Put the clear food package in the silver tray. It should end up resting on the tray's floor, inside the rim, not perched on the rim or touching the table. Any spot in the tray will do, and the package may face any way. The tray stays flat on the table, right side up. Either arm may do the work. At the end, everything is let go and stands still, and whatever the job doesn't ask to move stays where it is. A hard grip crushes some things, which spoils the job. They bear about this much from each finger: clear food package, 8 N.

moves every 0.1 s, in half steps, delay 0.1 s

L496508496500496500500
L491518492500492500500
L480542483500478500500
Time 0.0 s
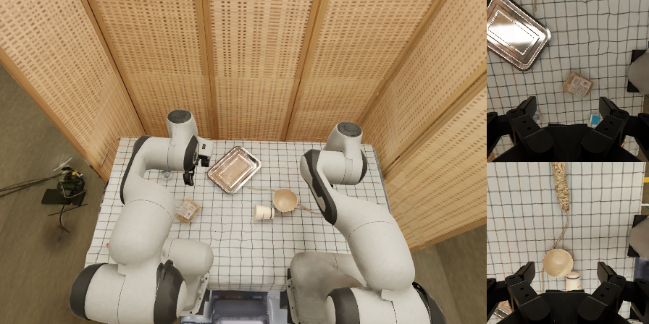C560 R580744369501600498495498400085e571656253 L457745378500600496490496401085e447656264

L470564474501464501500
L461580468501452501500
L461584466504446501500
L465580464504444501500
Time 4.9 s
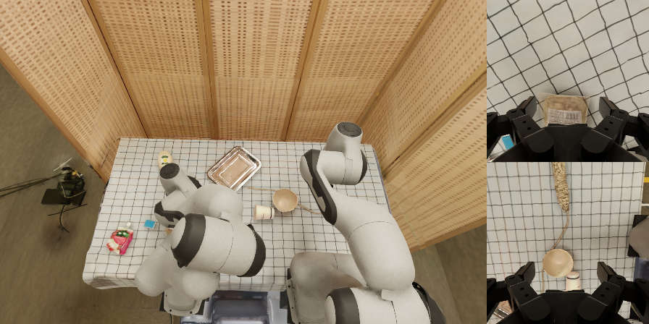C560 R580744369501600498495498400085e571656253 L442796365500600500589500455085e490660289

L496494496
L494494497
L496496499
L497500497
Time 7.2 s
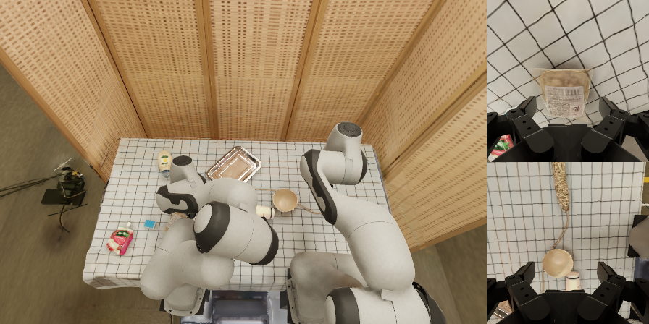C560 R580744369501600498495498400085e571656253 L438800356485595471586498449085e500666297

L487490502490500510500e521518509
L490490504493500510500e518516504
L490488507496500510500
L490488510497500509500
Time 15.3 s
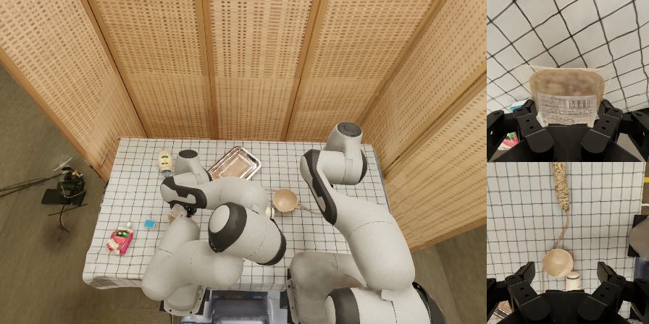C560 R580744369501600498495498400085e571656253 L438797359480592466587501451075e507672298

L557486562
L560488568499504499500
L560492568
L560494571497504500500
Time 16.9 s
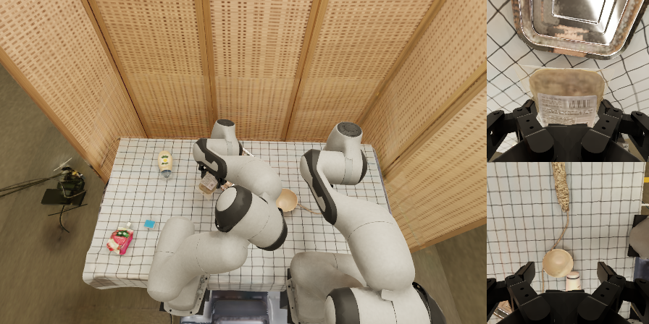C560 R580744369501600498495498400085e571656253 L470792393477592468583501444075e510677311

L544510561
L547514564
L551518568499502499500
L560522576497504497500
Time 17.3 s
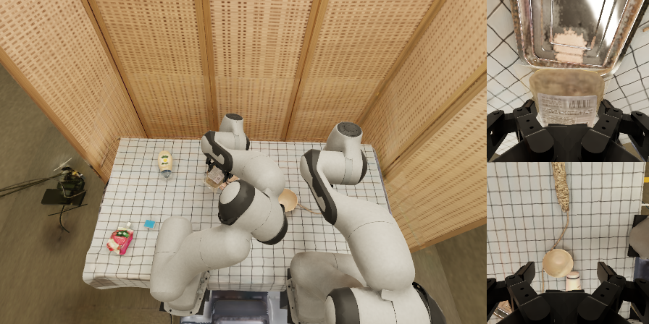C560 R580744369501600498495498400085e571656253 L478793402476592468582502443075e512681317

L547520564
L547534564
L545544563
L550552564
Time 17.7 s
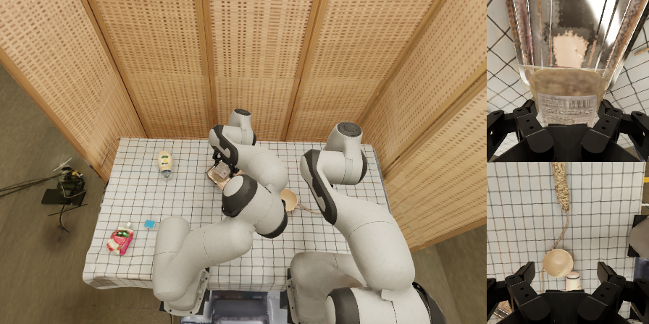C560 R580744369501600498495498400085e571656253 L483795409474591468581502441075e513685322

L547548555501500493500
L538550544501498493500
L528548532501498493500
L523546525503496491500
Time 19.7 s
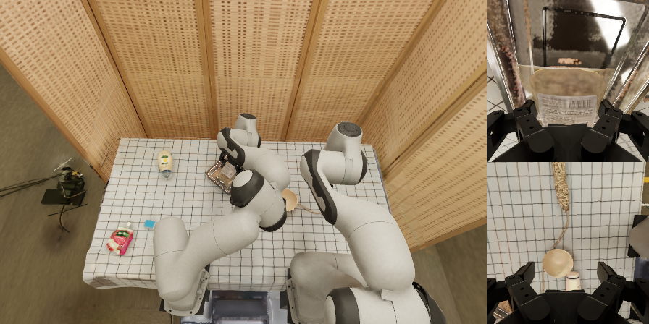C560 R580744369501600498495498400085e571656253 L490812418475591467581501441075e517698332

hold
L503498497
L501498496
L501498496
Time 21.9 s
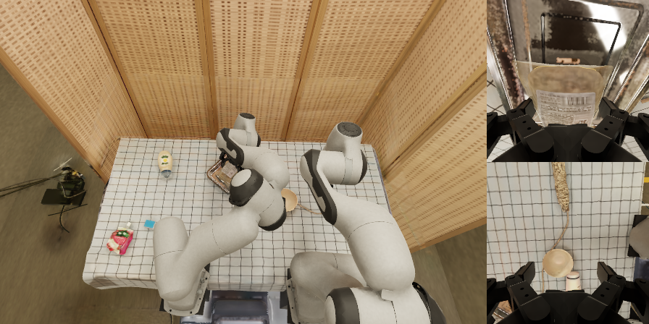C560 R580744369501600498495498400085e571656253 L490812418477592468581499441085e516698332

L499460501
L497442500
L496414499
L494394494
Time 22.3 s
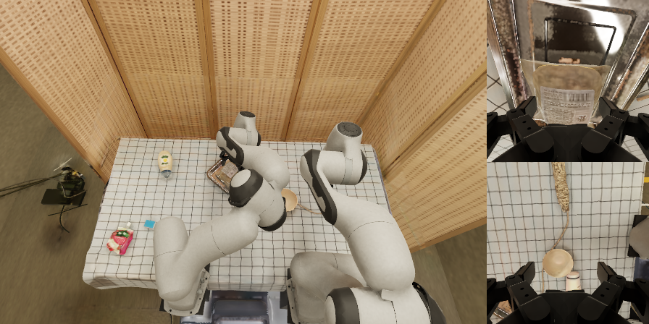C560 R580744369501600498495498400085e571656253 L491808419478593469581500441085e516696331

L494380492
L496378490
L494400489
L494424489
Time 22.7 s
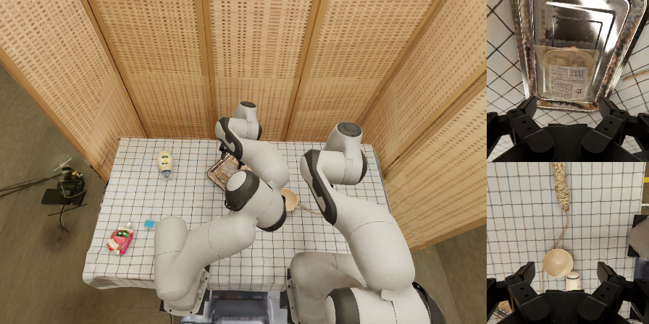C560 R580744369501600498495498400085e571656253 L491793420478593470581500441085e514689328

L493456487
L491476489496502504500e503500491
L490486490494502506500
L491488492496502507500
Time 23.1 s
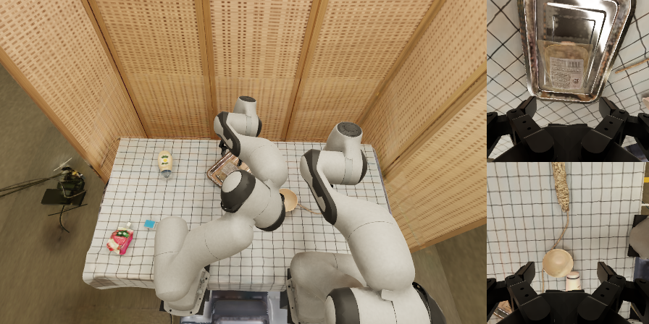C560 R580744369501600498495498400085e571656253 L492787419479593470581499441085e512685326

L491488495496502507500
L490488496497502506500
L489490497497502506500
L490494502497502506500
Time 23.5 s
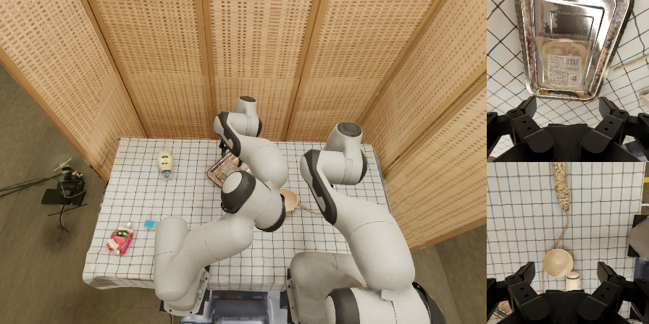C560 R580744369501600498495498400085e571656253 L492786418479593468581498442085e512685326

L492498503
L494502506
L497502506
L499502507
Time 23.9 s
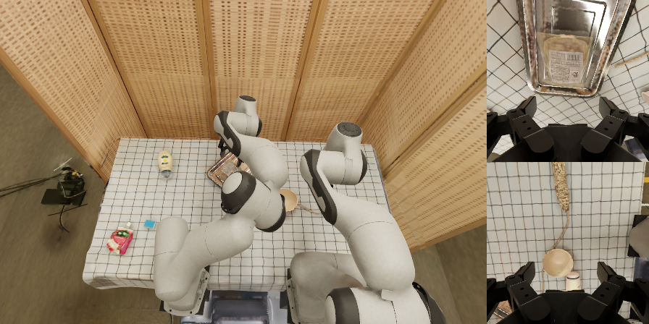C560 R580744369501600498495498400085e571656253 L491785417478592468581499442085e512685325

L499502507
L500500506
hold
hold
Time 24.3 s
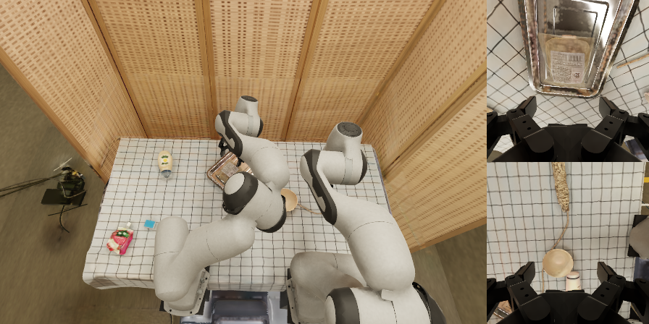C560 R580744369501600498495498400085e571656253 L491786418476592468581500441085e513687325

hold
hold
hold
hold
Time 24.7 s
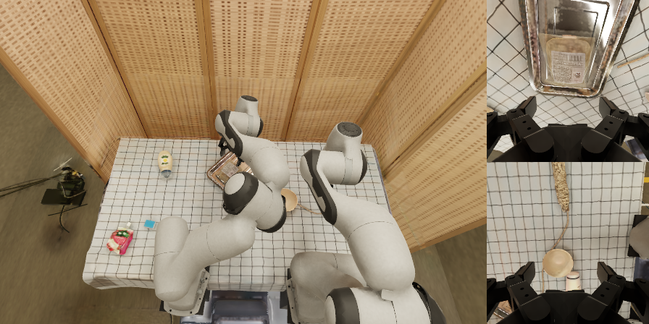C560 R580744369501600498495498400085e571656253 L490785418476592468580500441085e513687326

hold
hold
L504502498
L504502498
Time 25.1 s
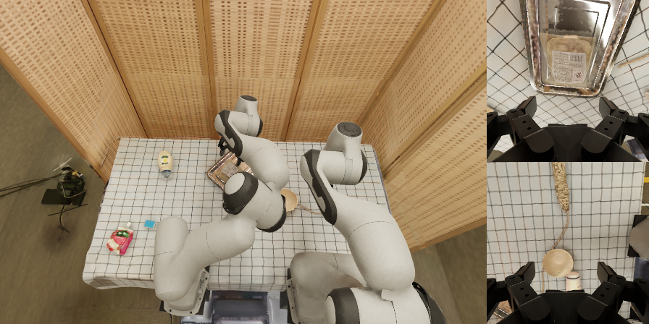C560 R580744369501600498495498400085e571656253 L490785418476592468580500441085e513687326

L504502498
L504502498
L504502498
L504502498
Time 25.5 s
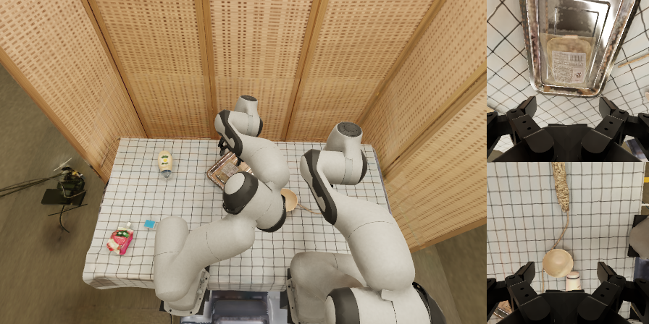C560 R580744369501600498495498400085e571656253 L490785418476592468580500441085e513687326

L504502498
L504502498
hold
hold
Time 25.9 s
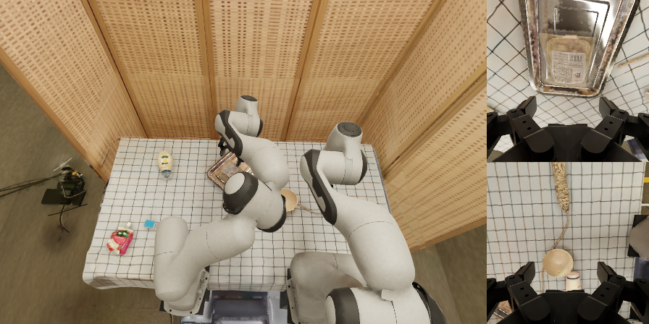C560 R580744369501600498495498400085e571656253 L490785418476591468580500441085e513687326

done
